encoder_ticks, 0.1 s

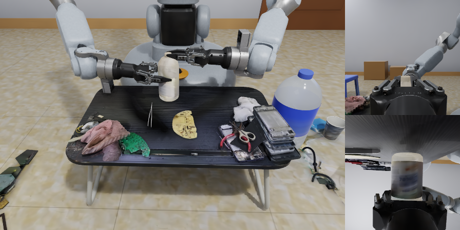R joints -41 45 -34 74 -132 -33 54, 380 -21 350, 10 99 -6, -100 10 -2, 68. L joints 54 -54 9 -81 -43 -22 64, 378 -22 423, 5 -100 8, -100 -5 -1, 23. Camera 1103 11 716, -80 -3 -59, -3 100 -1
1583,2557,1659,2886,541,1669,2658,68,2657,1439,2146,1126,1564,1797,2771,23

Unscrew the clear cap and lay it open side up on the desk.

1552,2537,1664,2928,522,1669,2584,55,2702,1455,2134,1081,1581,1787,2702,10
